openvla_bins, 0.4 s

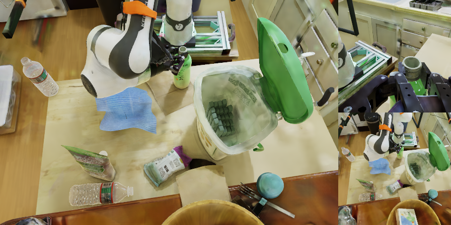R 42 -202 803, 72 -40 57, 65 68 -34, 24. Camera 822, -1 -45 -89

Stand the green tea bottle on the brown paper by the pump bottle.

128 128 128 128 128 128 0
